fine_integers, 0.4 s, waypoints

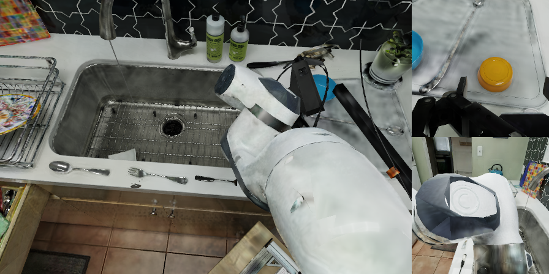R 215 -491 379, -47 -60 -64, -79 61 1, 88. Camera 134 -13 1012, 36 -32 -88, -67 -74 0
21465,-49058,37917,10247,-20743,4704,8780

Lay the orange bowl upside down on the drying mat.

done
